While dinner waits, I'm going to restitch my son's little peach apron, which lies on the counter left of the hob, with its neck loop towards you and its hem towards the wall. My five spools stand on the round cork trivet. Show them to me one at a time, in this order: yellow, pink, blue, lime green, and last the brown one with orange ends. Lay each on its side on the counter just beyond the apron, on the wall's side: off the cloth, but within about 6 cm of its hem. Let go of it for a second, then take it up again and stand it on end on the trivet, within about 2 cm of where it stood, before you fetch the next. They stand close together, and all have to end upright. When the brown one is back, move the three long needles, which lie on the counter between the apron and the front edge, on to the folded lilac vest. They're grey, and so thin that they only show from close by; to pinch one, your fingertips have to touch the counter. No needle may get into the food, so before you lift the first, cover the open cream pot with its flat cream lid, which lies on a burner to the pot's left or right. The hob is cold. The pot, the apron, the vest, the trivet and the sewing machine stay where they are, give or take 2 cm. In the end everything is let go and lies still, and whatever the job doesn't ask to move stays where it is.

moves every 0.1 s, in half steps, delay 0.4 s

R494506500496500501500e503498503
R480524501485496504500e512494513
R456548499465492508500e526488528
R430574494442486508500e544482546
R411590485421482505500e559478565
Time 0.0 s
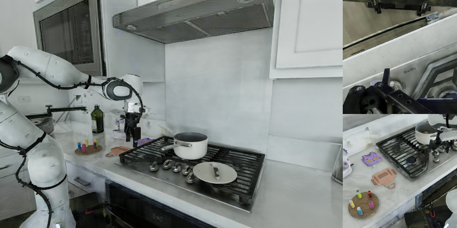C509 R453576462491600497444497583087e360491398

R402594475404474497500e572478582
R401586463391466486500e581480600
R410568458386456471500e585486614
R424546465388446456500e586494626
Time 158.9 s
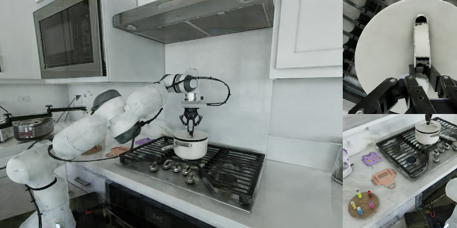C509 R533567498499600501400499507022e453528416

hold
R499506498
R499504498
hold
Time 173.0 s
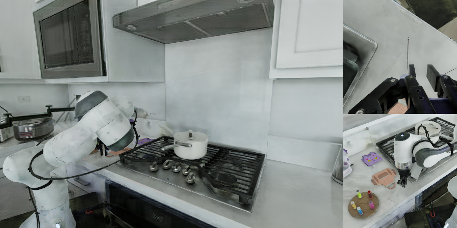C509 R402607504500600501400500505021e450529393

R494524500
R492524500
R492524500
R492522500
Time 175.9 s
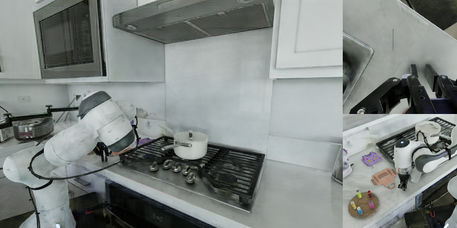C509 R402614504500600500400500503016e451529394

R519476455
R512480461499502504500
R509482464
R509484466
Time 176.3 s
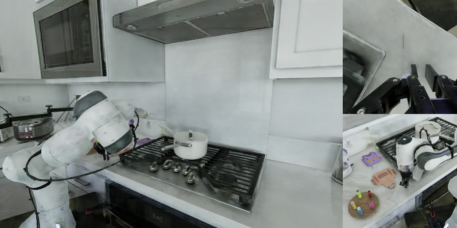C509 R407611501502600500400502507016e450529390

R512484468501502504500
R512486468
R512488470
R510486475e502536462
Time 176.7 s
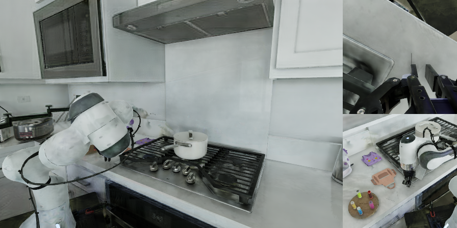C509 R409612498501600500400501508016e449531385

R507484479e504534470
R506484484
R506484486
R507484488
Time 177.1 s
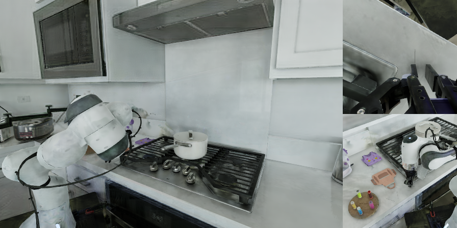C509 R410613496500600499400500510016e448532383

R508484490
R506486492
R503492495
hold
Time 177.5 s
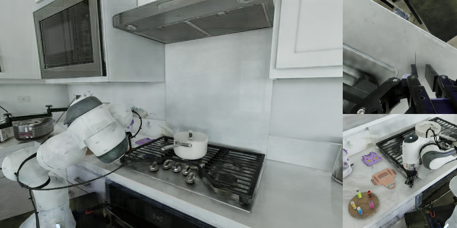C509 R410612495499600499400499509016e448534381

hold
hold
hold
hold
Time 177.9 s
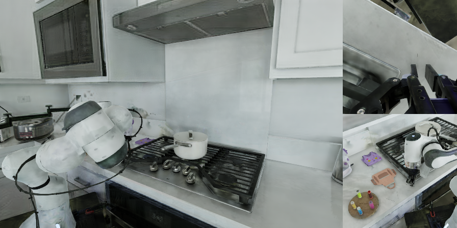C509 R411610493499600501400499509016e449536379

hold
R501508502497502497500
R502514501
R501516502
R501520502
R501524502
R501524504
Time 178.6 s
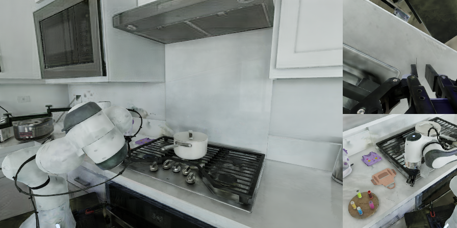C509 R410610493499600501400499508016e449537378

R499522504
R497520505
R496518507
R496516507
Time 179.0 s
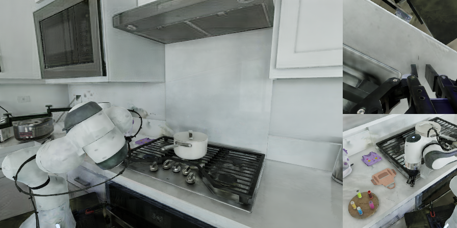C509 R411612493500600500400500508016e449537379

R494514508
R494512508
R494510510
R494510510
